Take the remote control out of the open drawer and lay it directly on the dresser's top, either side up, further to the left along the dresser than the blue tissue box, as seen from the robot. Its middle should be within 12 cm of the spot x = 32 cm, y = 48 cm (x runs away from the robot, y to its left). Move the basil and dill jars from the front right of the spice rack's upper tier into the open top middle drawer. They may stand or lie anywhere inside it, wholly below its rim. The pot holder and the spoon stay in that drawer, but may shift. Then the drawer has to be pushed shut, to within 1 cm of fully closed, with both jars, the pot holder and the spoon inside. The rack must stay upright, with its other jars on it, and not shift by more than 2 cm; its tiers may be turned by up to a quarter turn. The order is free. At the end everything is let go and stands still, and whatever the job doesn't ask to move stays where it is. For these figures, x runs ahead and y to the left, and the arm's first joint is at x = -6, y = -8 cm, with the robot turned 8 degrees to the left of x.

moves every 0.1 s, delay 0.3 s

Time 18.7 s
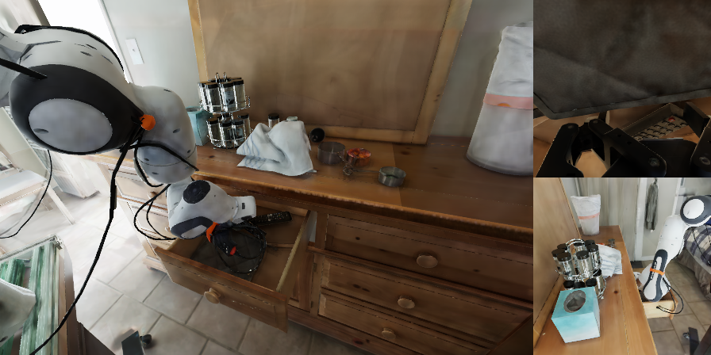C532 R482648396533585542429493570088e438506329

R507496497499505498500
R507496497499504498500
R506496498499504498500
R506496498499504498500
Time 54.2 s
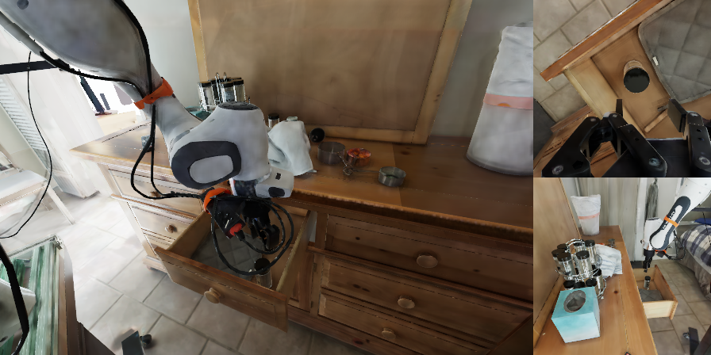C532 R490605345502600501444501583057e415457314

R476417530504489499500
R476425542505487498500
R476431551506487497500
R477437559507486496500
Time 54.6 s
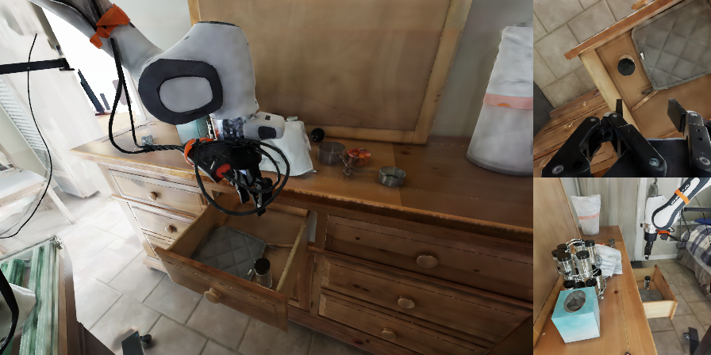C532 R487577349503600501436501577057e397444309

R479439564507486497500
R481440566508486497500
R484440567508486497500
R485440567508485497500
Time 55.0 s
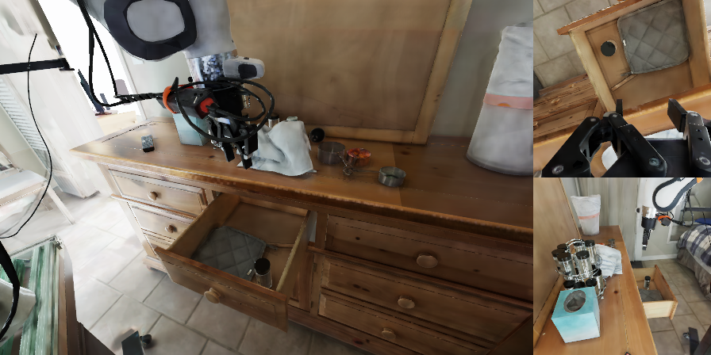C532 R481555363506600506426501568057e383439307

R485440568508485497500
R485441570508485497500
R485442572508485498500
R487449576508484499500
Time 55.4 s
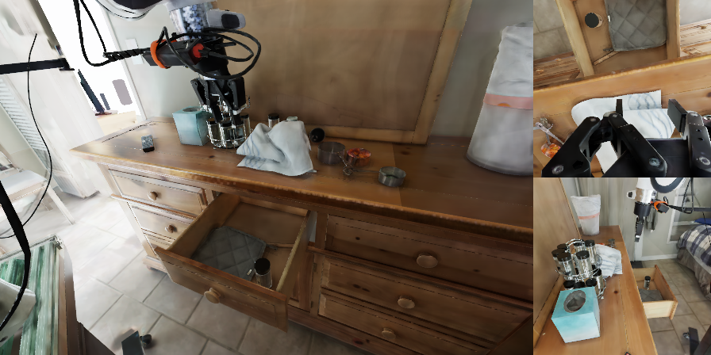C532 R475537382510599512417501556057e375438308

R488455580508483499500
R492468581508483500500
R495479580508483501500
R499491571507485502500
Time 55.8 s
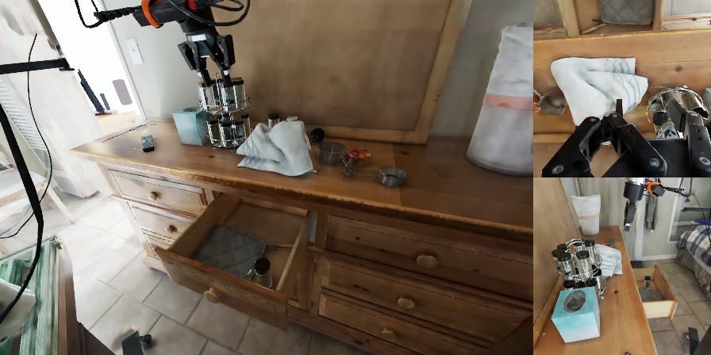C532 R469518401512598519410503543057e373438309

R502497563506487502500
R504500551505489502500
R505501542504491502500
R505501532503493502500
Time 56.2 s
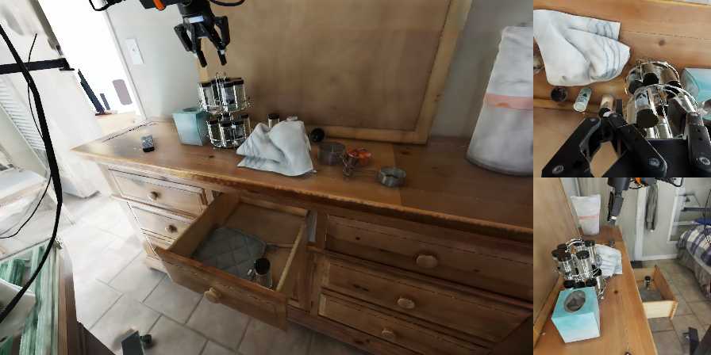C532 R465510420510596525404503529057e378439314

R505501526502495501500
R504502520502497501500
R504503516
R504504512
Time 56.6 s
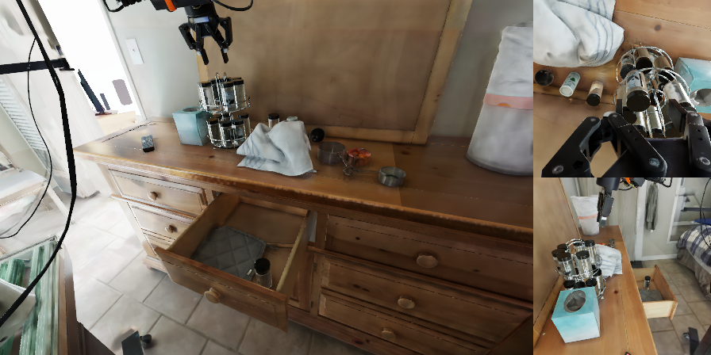C532 R465510430507596529402501521057e384441318

R504504511
R504504510
R504504510
R503504509
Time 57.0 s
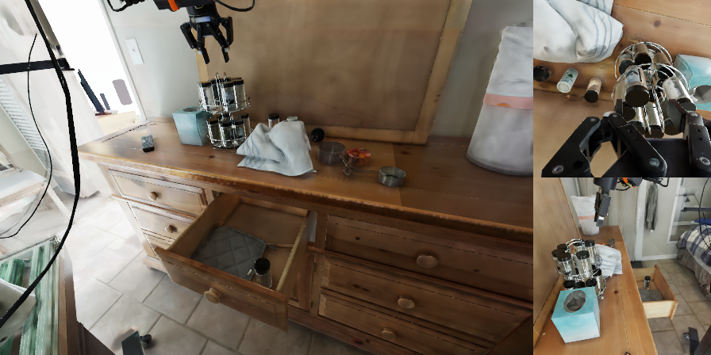C532 R465509432506595529402500520057e385442319

R503503506
R503501503
R503499501
R502498500
